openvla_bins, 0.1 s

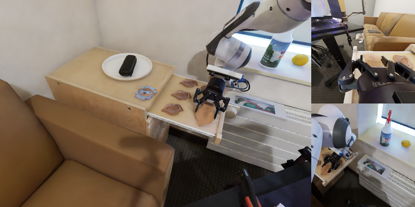R 203 44 704, -44 84 -33, -89 -34 31, 73. Camera 492, 5 -73 -68

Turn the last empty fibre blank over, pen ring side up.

129 129 132 143 134 123 161
